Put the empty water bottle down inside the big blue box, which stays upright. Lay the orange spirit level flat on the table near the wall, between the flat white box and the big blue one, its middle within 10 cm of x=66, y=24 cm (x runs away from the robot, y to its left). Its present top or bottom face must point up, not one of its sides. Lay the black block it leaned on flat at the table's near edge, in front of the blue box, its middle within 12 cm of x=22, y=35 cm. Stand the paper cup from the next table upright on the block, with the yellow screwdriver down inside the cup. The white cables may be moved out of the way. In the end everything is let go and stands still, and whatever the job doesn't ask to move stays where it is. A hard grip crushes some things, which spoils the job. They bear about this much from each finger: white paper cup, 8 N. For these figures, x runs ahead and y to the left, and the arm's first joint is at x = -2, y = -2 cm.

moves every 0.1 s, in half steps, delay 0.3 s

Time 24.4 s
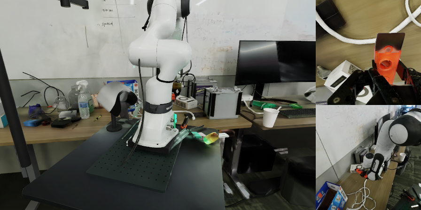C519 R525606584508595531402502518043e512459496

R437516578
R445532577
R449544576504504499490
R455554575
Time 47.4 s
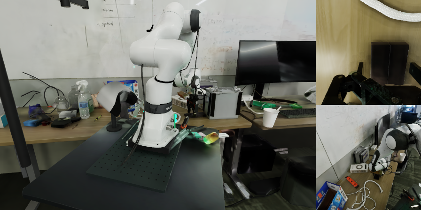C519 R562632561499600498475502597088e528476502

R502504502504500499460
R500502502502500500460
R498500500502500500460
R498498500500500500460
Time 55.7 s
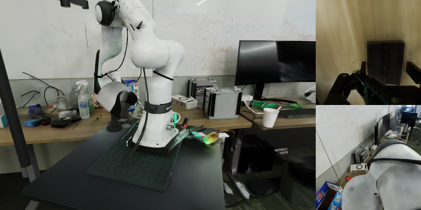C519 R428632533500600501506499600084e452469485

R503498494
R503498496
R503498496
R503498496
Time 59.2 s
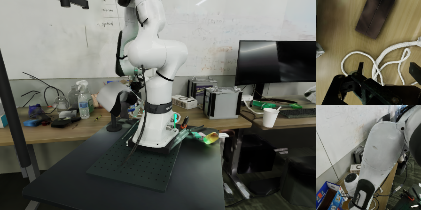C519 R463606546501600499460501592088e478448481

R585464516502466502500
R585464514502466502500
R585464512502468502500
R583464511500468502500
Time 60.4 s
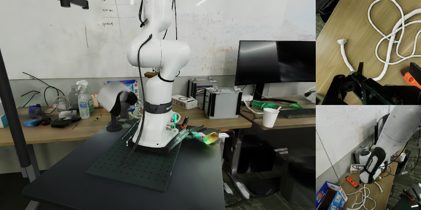C519 R505593552501600500426501567088e498441475

R589466500511484495500
R589468502513484496500
R591468500515484496500
R591468502515484496500
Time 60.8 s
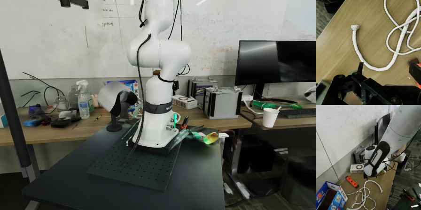C519 R519589551502600502421500561088e503439472

R593470503517484494500
R593470501517484494500
R591472500517484494500
R591472498517486494500
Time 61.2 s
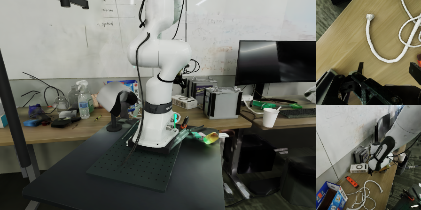C519 R533585549503600505417500556088e506438468

R591472498517486494500
R591470496517486494500
R591470496517486494500
R592472494517486494500
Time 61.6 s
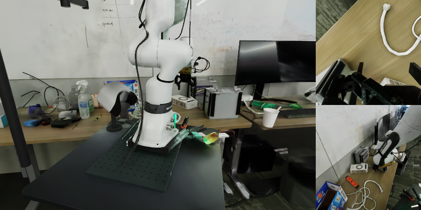C519 R547581547505599510414499551088e510437465

R594472493517486492500
R596472493517486492500
R598474493517486492500
R600476493517486492500
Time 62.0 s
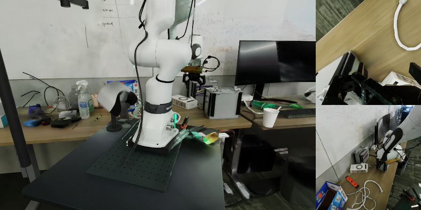C519 R561578544506599515411498545088e513436462

R601478498517486490500
R603480500515486490500
R605484500515486490500
R607488500514486490500
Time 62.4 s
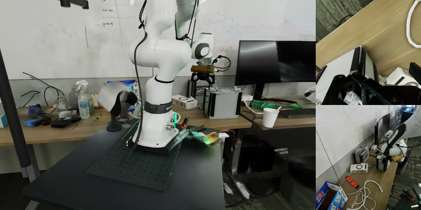C519 R574575539505598521408497540088e515436459

R609496499514486490500
R609504497511486491500
R607510497511486491500
R610516495511488493500
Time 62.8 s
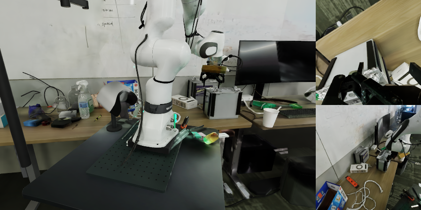C519 R587572535507596527406497534088e518436458

R610518495513488494500
R610520495513488494500
R612524495515492492500
R612528493519494491500
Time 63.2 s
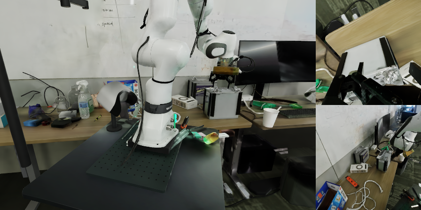C519 R601571530508594533404498529088e523438459

R610532493521496491500
R610536491523496491500
R613538489523498491500
R613540489523498491500
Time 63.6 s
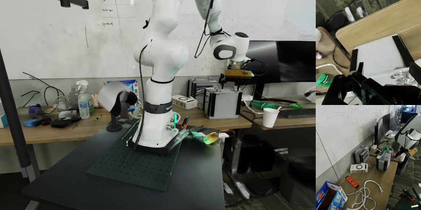C519 R614573525509591540403499526088e530440460

R613544487523500491500
R611548487523500491500
R611552485521500491500
R609556485522500489500
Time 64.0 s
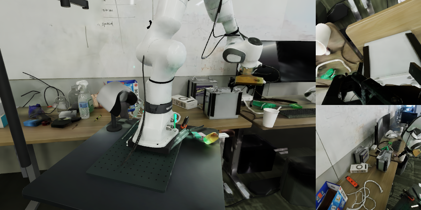C519 R627576521511586550403498525088e539445460

R609560483524500489500
R607562482524500489500
R608566480524500489500
R608568478524502489500
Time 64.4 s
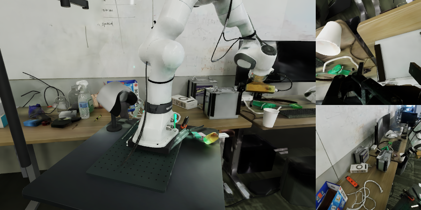C519 R640581516513580559403498524088e548451459

R608568480524502489500
R608570478522502489500
R608570478522502489500
R604568480522502489500
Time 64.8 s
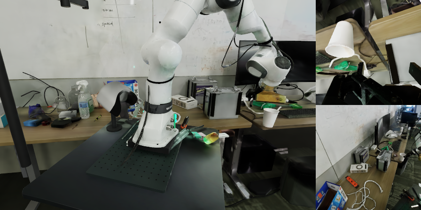C519 R651587510515572567403498524088e558459456

R584558489517502490500
R576552492515504492500
R567546497513504492500
R563542498513504492500
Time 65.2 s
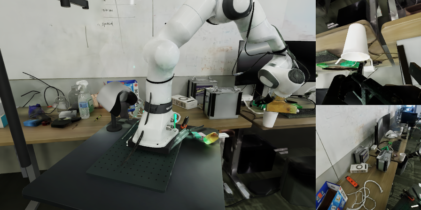C519 R663594505516565574403497523088e567469452

R557540498511504491500
R553538497511504491500
R547534498509504491500
R543532498509504493500
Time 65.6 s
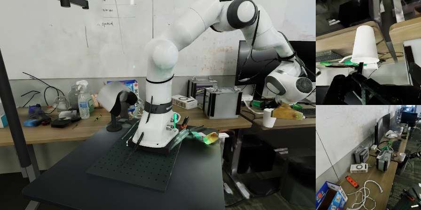C519 R669598503517561578403497523088e572477450

R540532499509504493500
R538530499509504493500
R538530499507504493500
R534528501507504493500
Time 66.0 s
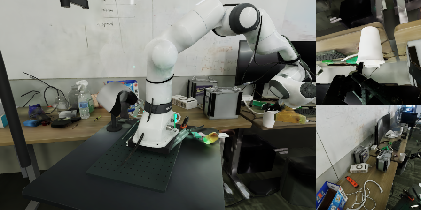C519 R673600502517558580403497523088e574481448

R528526502505504493500
R524524503505504495500
R522522505503504494500
R520520505503504494500
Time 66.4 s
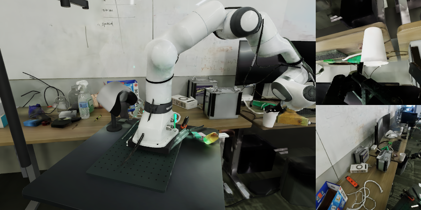C519 R675601501518556581403497523088e576484447

R520520505503504494500
R516520502503504494500
R512518500
R510512497
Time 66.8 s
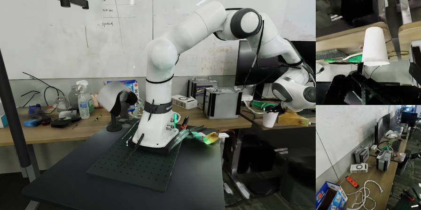C519 R676602502518556581403498523088e576485447

R506504497
R504498499
R502496500
hold
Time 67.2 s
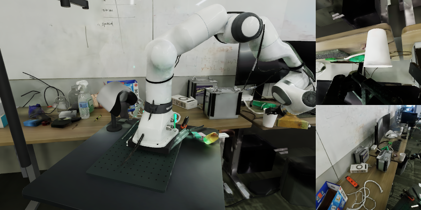C519 R678604502520554582403499524088e577488446

R496498499
R496498499
R494498499
R494498499
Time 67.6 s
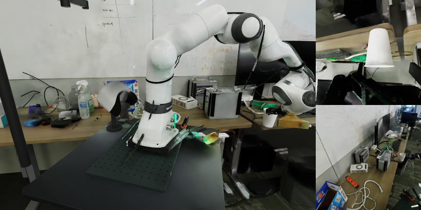C519 R679604502521554582403500525088e577489446

R494498499
R494498499
R494498499
R498510512504498501500
R501524524510498499500
R508542544519500496500
R516562561525498495500
R525574568529498492500
R534572575525498493500
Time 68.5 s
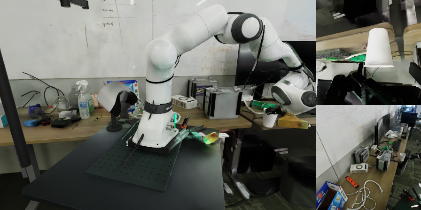C519 R678605503521553582403500525088e578490447

R540564578519498495500
R545554581513498496500
R542542574509498495500
R539536568506500497500
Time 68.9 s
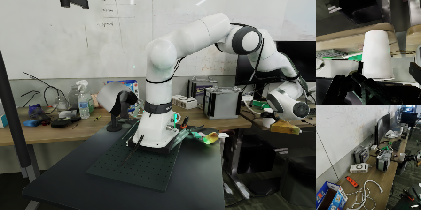C519 R678614513522545586403499525088e580501448

R532528545
R527520524
R523514507
R520510499
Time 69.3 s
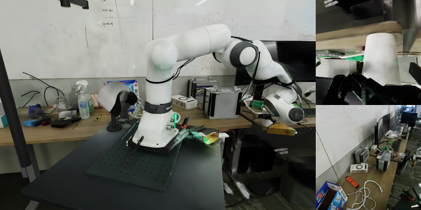C519 R681619524521542588403500523088e580512452

R519510496504502503493
R515510496504502503493
R512508498502502500494
R508504497
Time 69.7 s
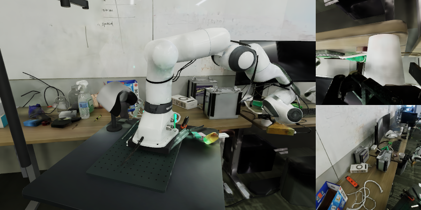C519 R683620526522542588403501524087e579516453

R506498501
R504494501
R502494502
R498496502
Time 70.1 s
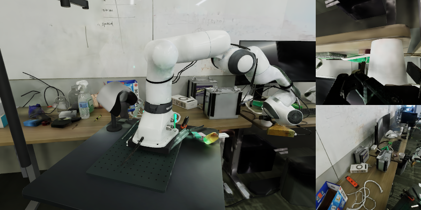C519 R684622526523541588403500525081e579519453

R496498501
R494500501
R494484501
R494470501
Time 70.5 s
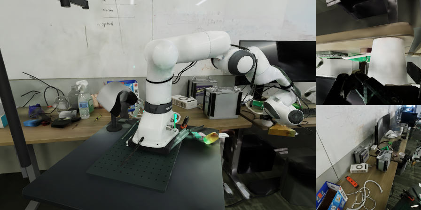C519 R685621526523541588403500525081e579520453

R494454501
R492440501
R488408498
R482378498
R478398495
R473428492
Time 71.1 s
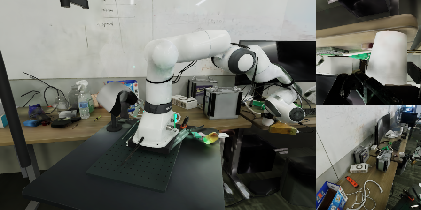C519 R687617526524540588403501526081e579517453

R467466489497498506500
R465492487497498506500
R469502488497498506500
R473500490
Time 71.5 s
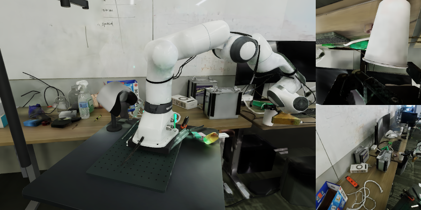C519 R689603527524539589403502526081e579507453

R477496493
R480498495
R482502498
R488508500
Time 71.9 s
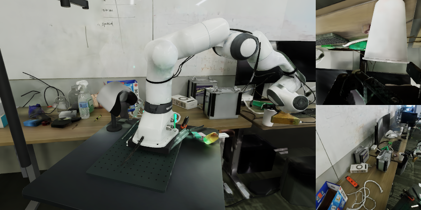C519 R687603526524540589403500526081e579504452

R492510501
R498508500
R504504501
R506500499
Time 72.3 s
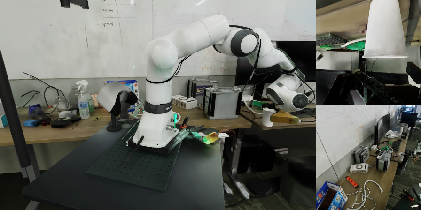C519 R684602526522541588403499525081e579501452

R508500501
R506500501
R506500503
R506500503
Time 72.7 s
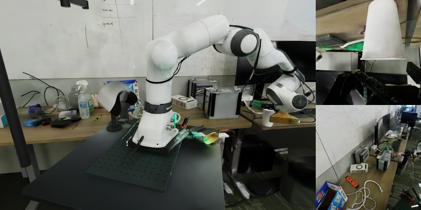C519 R684603526522541588403499524081e579501452

R506500503
R506500501
R506500501
R506502501
R504504501
R502504500
R502506500
R502506500
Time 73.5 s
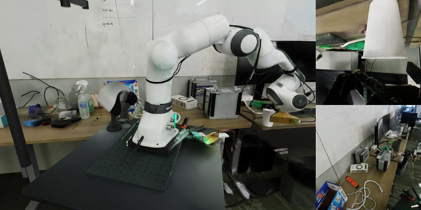C519 R684602526522541588403500524081e579501452

R502504500
hold
hold
hold
hold
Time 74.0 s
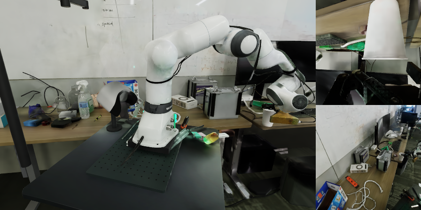C519 R684603526522541588403500525081e579501452

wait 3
R498500500500500500508
R498500500500500500508
R492504473500500500506
R487508446
R487538448
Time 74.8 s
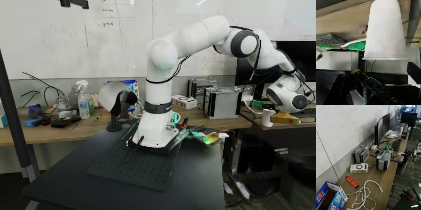C519 R685603526522541588403500525085e579502452

R483564459
R483584479
R491588519
R507580549
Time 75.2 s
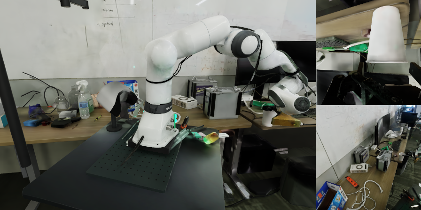C519 R685605520523541588403499526088e580503450

R518564563
R521544565
R524530558
R525518536
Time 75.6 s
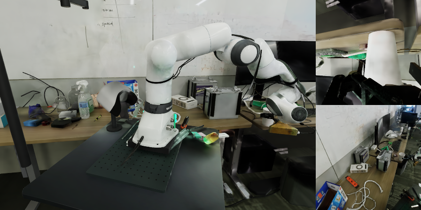C519 R682617521522541588403499525088e580511450

R524510517
R520508503
R517506496
R513508496496504501492
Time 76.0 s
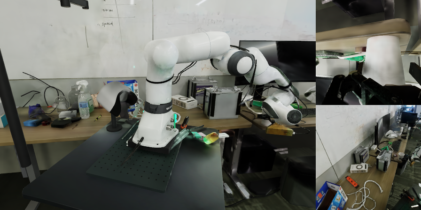C519 R683621529521539590403499523088e579521454

R509508495496504501492
R506508497496502501494
R502506500
R500504502
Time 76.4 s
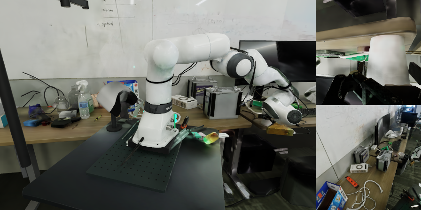C519 R685621530522539589403499524083e579523454

R497502504
hold
hold
hold
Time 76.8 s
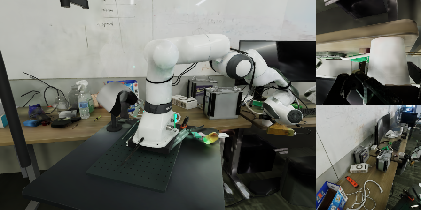C519 R686622529523541589403499525080e578524454

hold
R500488498
R500476498
R500464498
R498454498
R496448497
R491448495
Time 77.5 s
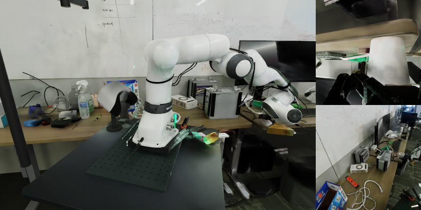C519 R686621530523541589403500525080e578523454

R485418494
R483388492
R481404491
R477430489
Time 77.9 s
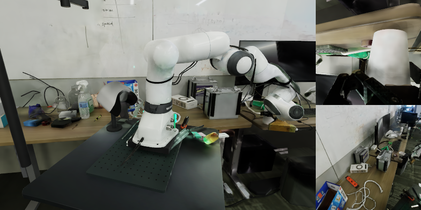C519 R688616531523540589403501525080e579519454

R471464488
R467490487
R469498490
R475496491
